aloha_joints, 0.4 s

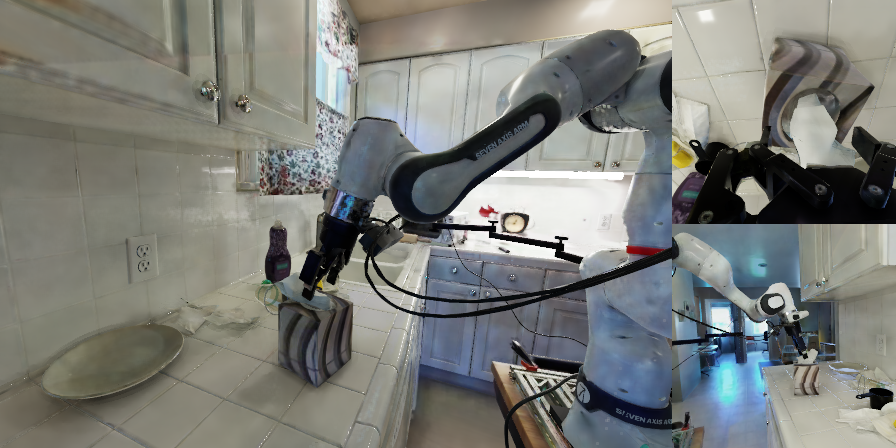R joints -6 -6 13 -128 -10 140 30, 580 56 160, 31 -10 -95, 28 96 -1, 84. Camera 434 567 383, 22 -96 -16, -97 -22 3
[-0.103, -0.097, 0.231, -2.242, -0.177, 2.446, 0.519, 1.00]

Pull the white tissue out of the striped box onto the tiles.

[-0.105, -0.081, 0.229, -2.252, -0.188, 2.498, 0.532, 1.00]
